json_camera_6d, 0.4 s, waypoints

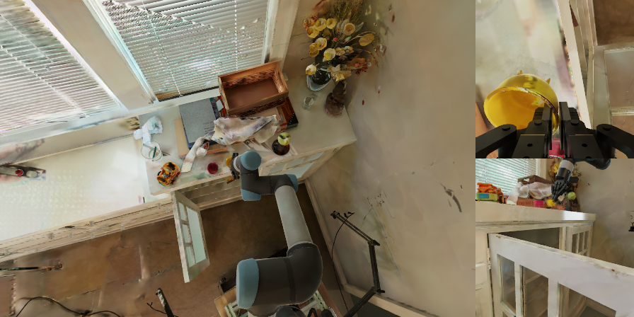R -28 44 1246, -29 13 95, 4 99 -13, 6. Camera 1649, -1 -30 -96
{"arm": {"position": [-0.028, 0.044, 1.246], "rotation": [0.957, -0.002, 0.289, 0.041, 0.991, -0.127], "gripper": 0.006}}

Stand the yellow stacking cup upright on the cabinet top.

{"arm": {"position": [-0.026, 0.046, 1.258], "rotation": [0.954, 0.003, 0.298, 0.039, 0.990, -0.136], "gripper": 0.000}}
